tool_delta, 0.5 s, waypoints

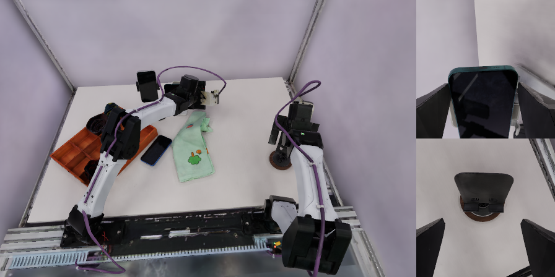R 286 673 458, 30 71 64, 93 -6 -36, 86. L -78 738 782, 27 53 81, 1 84 -55, 71. Camera 835, 0 82 58, 100 0 0

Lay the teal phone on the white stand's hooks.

R500500500500500500499 L496509505498499500459
